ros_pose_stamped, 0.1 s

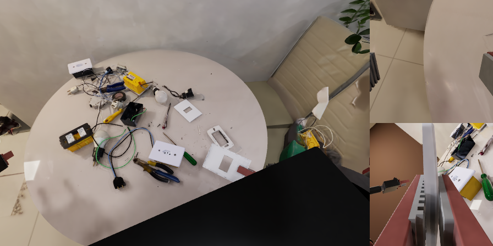R 208 -248 166, 78 63 -2, 38 -49 -78, 6. L 541 448 131, 76 -1 -65, -1 -100 1, 70. Base. Head -22 55. Camera 104 -25 658, 53 -22 -82, -38 -93 0
right_pose: {position: {x: 0.2081, y: -0.2476, z: 0.1662}, orientation: {x: -0.709, y: 0.079, z: -0.493, w: 0.498}}
right_gripper: {position: 0.0062}
left_pose: {position: {x: 0.5408, y: 0.4478, z: 0.1312}, orientation: {x: 0.909, y: -0.003, z: 0.416, w: 0.006}}
left_gripper: {position: 0.0700}
base: {forward: 0.0000, left: 0.0000, turn_left: 0.000}
head: {pan: -0.383, tilt: 0.959}

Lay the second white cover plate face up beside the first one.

right_pose: {position: {x: 0.2235, y: -0.2407, z: 0.1836}, orientation: {x: -0.724, y: 0.011, z: -0.499, w: 0.476}}
right_gripper: {position: 0.0000}
left_pose: {position: {x: 0.5408, y: 0.4478, z: 0.1313}, orientation: {x: 0.909, y: -0.003, z: 0.416, w: 0.007}}
